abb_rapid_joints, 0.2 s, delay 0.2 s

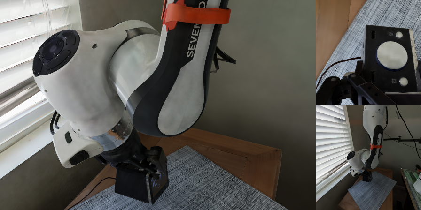R joints 2 30 -5 -133 -52 147 -46, 456 -87 104, -10 -46 -88, -99 -2 12, 74. Camera 255 336 513, 31 -82 -48, -94 -35 0
MoveAbsJ [2.0,29.5,-4.7,-132.9,-51.5,147.1,-45.8], vmax, fine, tool0;
g_MoveTo 73.7;

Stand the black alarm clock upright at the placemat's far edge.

MoveAbsJ [10.2,37.9,-8.4,-124.7,-56.9,137.7,-34.9], vmax, fine, tool0;
g_MoveTo 33.4;
